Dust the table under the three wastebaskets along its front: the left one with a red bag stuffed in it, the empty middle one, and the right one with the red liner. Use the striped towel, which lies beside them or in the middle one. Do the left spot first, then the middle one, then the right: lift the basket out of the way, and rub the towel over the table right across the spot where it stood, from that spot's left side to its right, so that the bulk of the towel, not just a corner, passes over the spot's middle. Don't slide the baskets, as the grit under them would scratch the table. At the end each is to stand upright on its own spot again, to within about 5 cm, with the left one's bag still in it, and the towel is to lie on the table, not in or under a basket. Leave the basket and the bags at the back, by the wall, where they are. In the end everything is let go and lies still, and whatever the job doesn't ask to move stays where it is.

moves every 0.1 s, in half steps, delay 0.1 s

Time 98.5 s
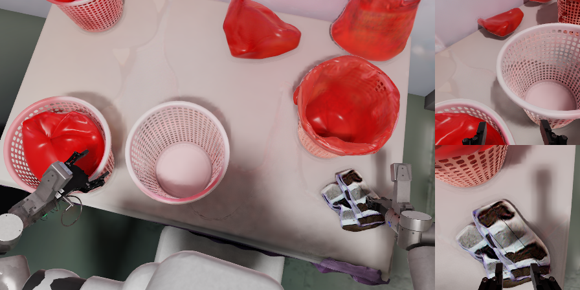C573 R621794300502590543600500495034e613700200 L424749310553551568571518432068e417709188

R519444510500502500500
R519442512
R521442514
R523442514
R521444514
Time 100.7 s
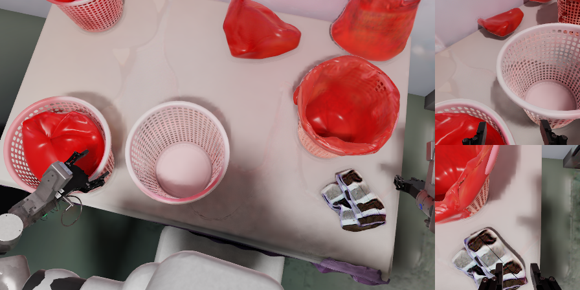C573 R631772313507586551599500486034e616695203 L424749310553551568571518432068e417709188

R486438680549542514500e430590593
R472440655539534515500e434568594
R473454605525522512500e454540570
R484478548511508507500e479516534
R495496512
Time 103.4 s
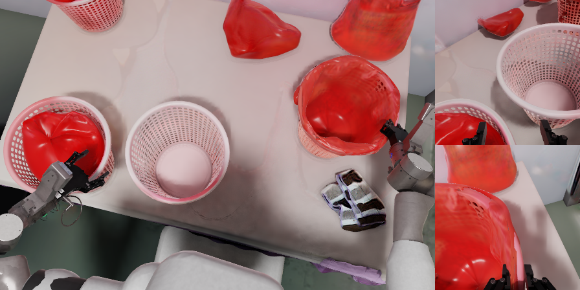C573 R627775351518567572590518461017e599715227 L424749310553551568571518432068e417709188

R498502498500500500483
R498454498
R498404500
R505414508
R509458507
R502494500
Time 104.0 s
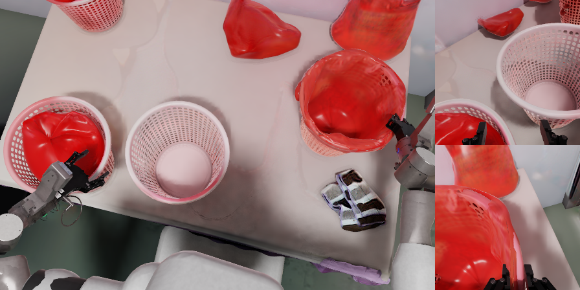C573 R627764351518567572590518461018e601714225 L424749310553551568571518432068e417709188

R502494500
R502494502
R502494502
R504494502
R502494502
R502496502
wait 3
R493498495502492498490e509494489
R466494477505474493490e532478457
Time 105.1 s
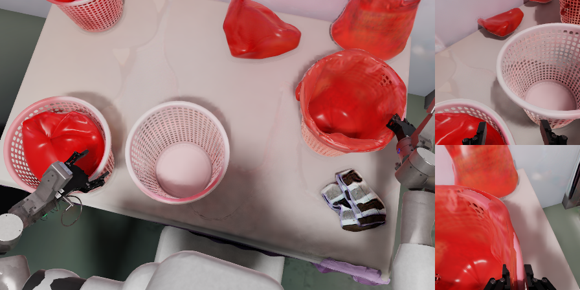C573 R627763351517566573591518463018e604711222 L424749310553551568571518432068e417709188

R421502447505450490490e555456423
R367524405499430490490e568432406
R332544369492420497490e566416410
R334550352484426503490e554416431
R387542382486452503490e534440459
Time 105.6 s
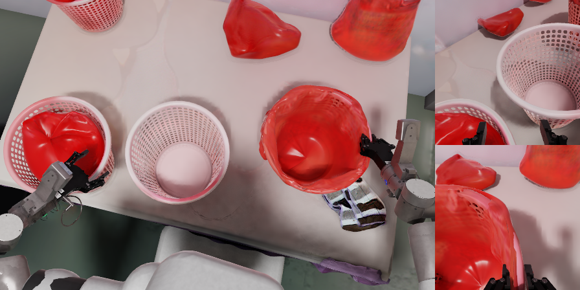C573 R599764333481564575598516512018e614700208 L424749310553551568571518432068e417709188

R453522442492480501490e515472483
R488510481496494500490
R497504494
R498504496
R498504498
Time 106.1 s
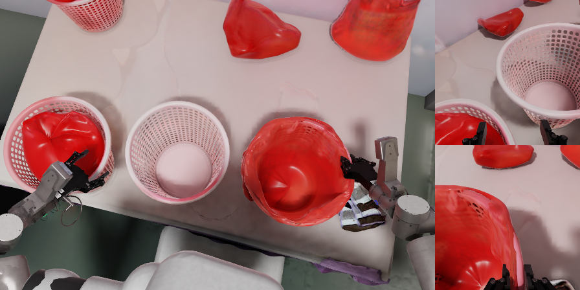C573 R589768322469567568595517526018e618694203 L424749310553551568571518432068e417709188

R498504498
R500504498
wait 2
R498512500
R498524500
R498530500
R500530500
R500530500
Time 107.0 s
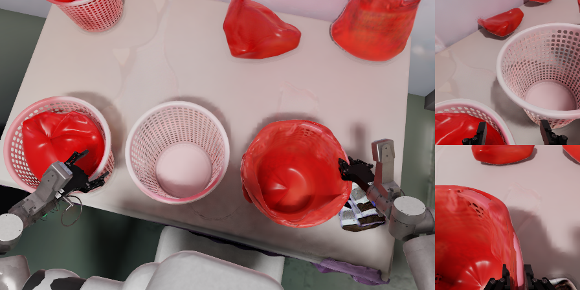C573 R589773322469567567595517526018e617696204 L424749310553551568571518432068e417709188

R500520500
R500514498498502500518
R500506496498500500518
R500506496500500500515
R502504498
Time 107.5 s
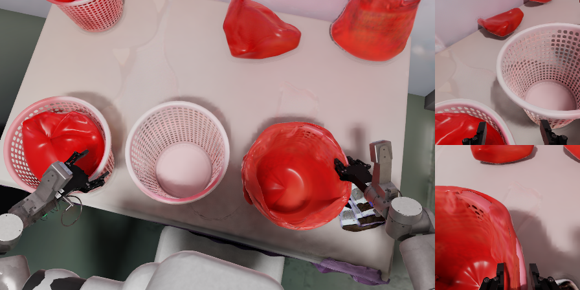C573 R588775323469566568595518526032e616698205 L424749310553551568571518432068e417709188

R504506496
R502506496
R502504498
R511456493
R521408486
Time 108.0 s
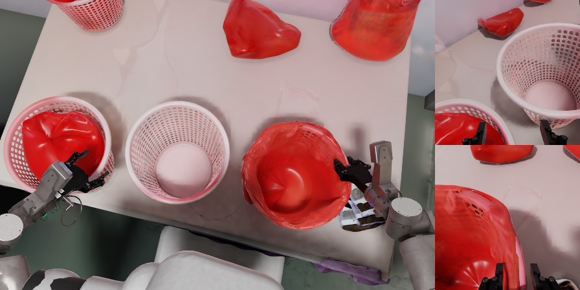C573 R589775322469567568595518526034e616697204 L424749310553551568571518432068e417709188

R517386513516502501508
R503400534528504503508
R489424551527504508533
R490434565523504506529
R492456549514502505519
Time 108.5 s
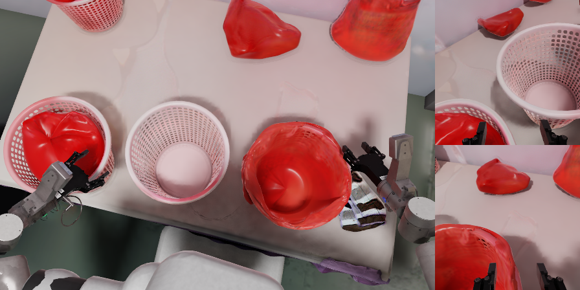C573 R590753328469555578595517526058e620689201 L424749310553551568571518432068e417709188

R498480522506500501500
R500496504
hold
hold
hold
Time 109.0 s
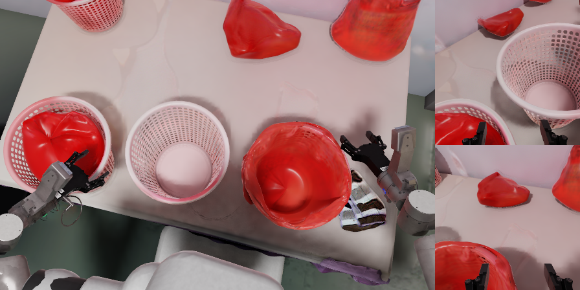C573 R590749333469551580595517526069e619692203 L424749310553551568571518432068e417709188

hold
hold
hold
hold
hold
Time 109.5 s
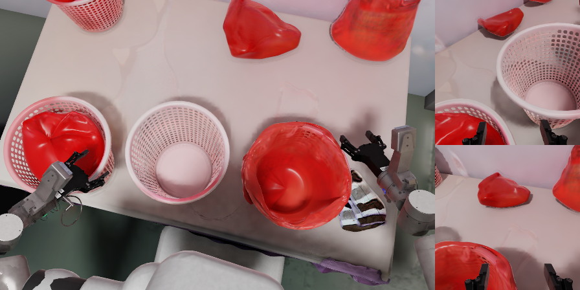C573 R590749333469551580595517526069e619692203 L424749310553551568571518432068e417709188

hold
hold
hold
hold
hold
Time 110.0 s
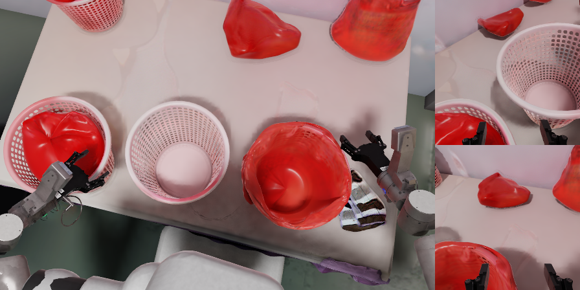C573 R590749333469551580595517526069e619692203 L424749310553551568571518432068e417709188

done
